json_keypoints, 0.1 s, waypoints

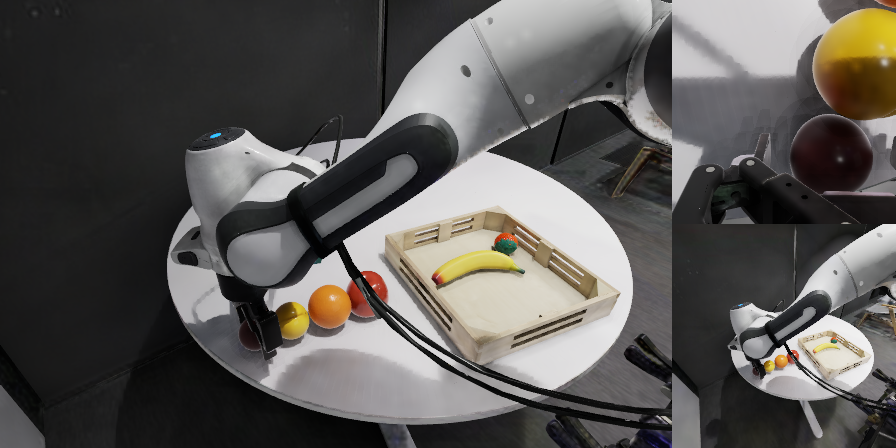R 642 409 14, -1 0 -100, -100 -1 1, 87. Camera 199 536 531, 69 -45 -56, -56 -82 -3
{"arm": {"points": [642.9, 408.5, 134.3, 695.0, 409.0, 13.7, 588.1, 408.1, 14.9]}}

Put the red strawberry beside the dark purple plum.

{"arm": {"points": [640.7, 389.7, 207.1, 694.6, 390.6, 87.0, 586.6, 389.7, 87.1]}}
